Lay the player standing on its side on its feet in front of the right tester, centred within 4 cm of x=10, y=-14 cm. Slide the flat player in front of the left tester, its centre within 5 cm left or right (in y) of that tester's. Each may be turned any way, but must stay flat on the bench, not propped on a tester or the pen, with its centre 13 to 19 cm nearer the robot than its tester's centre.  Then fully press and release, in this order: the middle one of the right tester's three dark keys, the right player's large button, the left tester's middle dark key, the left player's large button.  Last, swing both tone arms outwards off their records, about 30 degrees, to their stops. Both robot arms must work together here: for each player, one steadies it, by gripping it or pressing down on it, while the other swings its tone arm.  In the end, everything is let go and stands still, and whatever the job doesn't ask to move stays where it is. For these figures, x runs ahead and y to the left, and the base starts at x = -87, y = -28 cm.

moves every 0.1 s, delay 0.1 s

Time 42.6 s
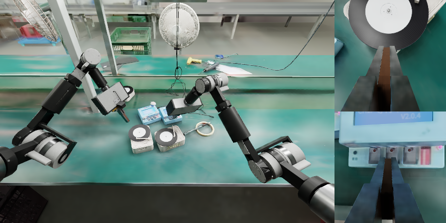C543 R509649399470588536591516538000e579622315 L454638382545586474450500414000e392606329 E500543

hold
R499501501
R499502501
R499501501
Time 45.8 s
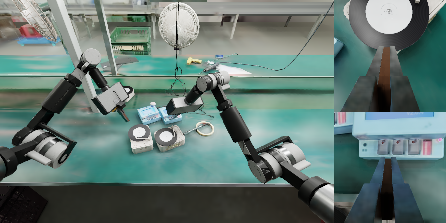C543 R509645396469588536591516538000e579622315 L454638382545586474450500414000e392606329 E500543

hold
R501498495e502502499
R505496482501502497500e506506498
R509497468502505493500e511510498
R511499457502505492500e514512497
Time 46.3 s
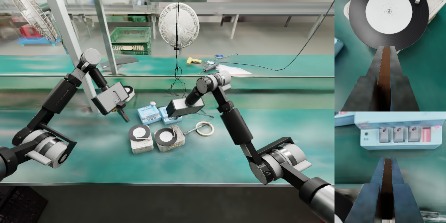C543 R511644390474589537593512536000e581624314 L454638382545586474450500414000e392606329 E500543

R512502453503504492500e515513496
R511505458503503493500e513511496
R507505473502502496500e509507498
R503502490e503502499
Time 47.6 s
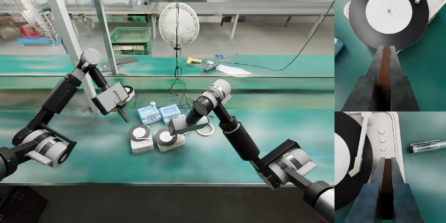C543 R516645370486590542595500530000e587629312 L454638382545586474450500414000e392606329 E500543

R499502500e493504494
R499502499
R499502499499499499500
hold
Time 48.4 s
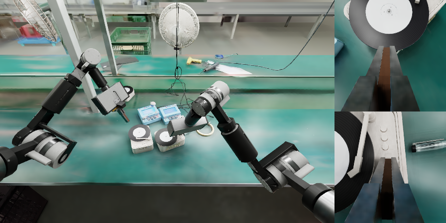C543 R515647370487590541595499531000e585631311 L454638382545586474450500414000e392606329 E500543

R500502499
R500501500
R500502500
R500502500
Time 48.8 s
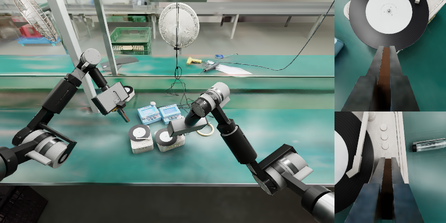C543 R515648370487590541595500531000e584632310 L454638382545586474450500414000e392606329 E500543

hold
R500501500
R500502500
R500502500
R500502500
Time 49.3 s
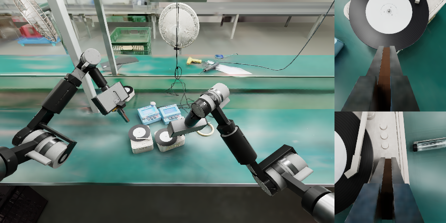C543 R515649370487590541595500531000e584632309 L454638382545586474450500414000e392606329 E500543

R500502500
R500500500
hold
R500500500
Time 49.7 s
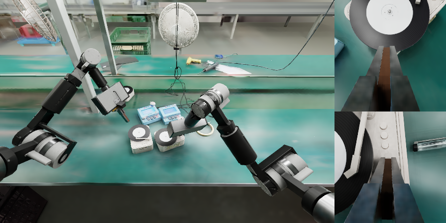C543 R515649370487590541595500531000e584632309 L454638382545586474450500414000e392606329 E500543

R499499500
R500498499
hold
R497492500
R494486500
R491484500
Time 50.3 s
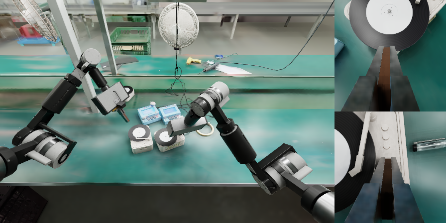C543 R514646370487590541595499531000e583631310 L454638382545586474450500414000e392606329 E500543

R489483500
R493490500
R498497500
hold
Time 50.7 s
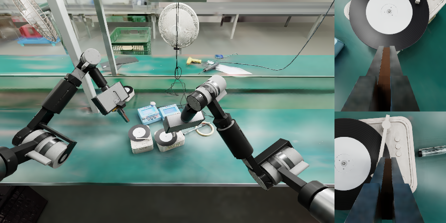C543 R511641370487590541595499531000e580627312 L454638382545586474450500414000e392606329 E500543

hold
L501501501500499501500e500501500
L503503503500495502500e501503499
L505505505500491503500e502506497
L508507507500487504500e504508497
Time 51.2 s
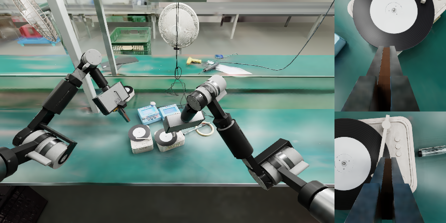C543 R511641370487590541595500531000e580627312 L454639383544587477455499411000e392606329 E500543

L510508509500483505500e505509496
L512508510501481505500e506510495
L514507511501479504500e507511494
L515506511501478503500e507511494
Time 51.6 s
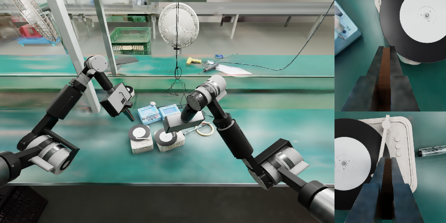C543 R511641370487590541595500531000e580627312 L459642387542590489481497402000e394610327 E500543

L516504511501478502500e507511494
L516502510501478500500e507511494
L516500510502479499500e506512493
L515498509502480498500e506510494
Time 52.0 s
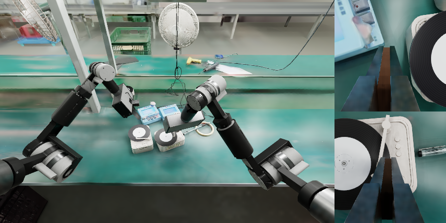C543 R511641370487590541595500531000e580627312 L466643393542591506517499401000e397615324 E500543

L513497506501483497500e505509494
L511497505501487497500e505507495
L508497504501490498500e504505497
L505499501500494499500e502503498
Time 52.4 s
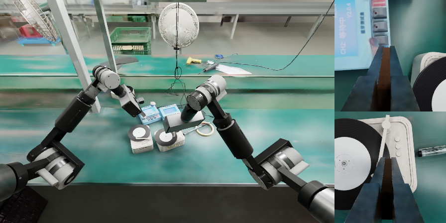C543 R511641370487590541595500531000e580627312 L471642396542589518538500408000e400618322 E500543

L502500500e500501499
hold
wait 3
L511505506e504495502
L531516516500499499500e511486507
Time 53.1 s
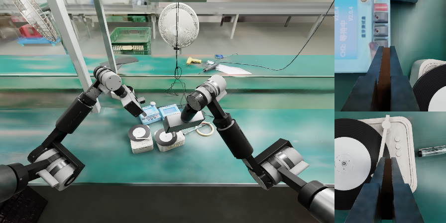C543 R511641370487590541595500531000e580627312 L472642396542588520543500410000e400619322 E500543

L532518516500498500500e512485507
L513509506e506492504
hold
hold
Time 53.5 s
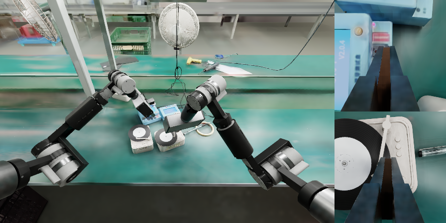C543 R511641370487590541595500531000e580627312 L483648401542588521545500411000e404614324 E500543

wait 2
L499500501
L498501501
hold
L500501500e491496503
L499502500e489495504
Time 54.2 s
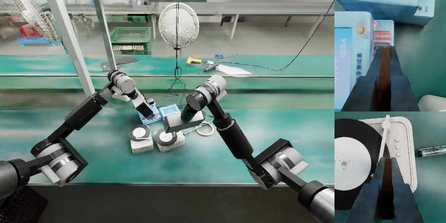C543 R511641370487590541595500531000e580627312 L482648401542588521545500411000e403614324 E500543

L497501501
L499501500
L500502500
hold
